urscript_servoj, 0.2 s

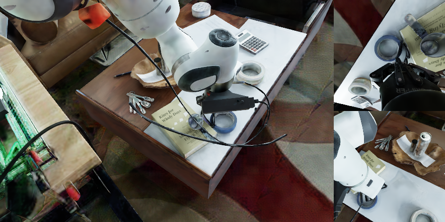R joints -41 84 16 -77 -22 161 -72, 568 -258 45, 9 11 -99, -78 62 0, 4. Camera 158 -594 721, 33 53 -78, 76 -64 -11
servoj([-0.7221, 1.4738, 0.2727, -1.3469, -0.3805, 2.8040, -1.2551])
rq_move(245)

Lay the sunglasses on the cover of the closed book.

servoj([-0.7414, 1.3322, 0.2759, -1.4986, -0.3810, 2.8115, -1.2328])
rq_move(255)
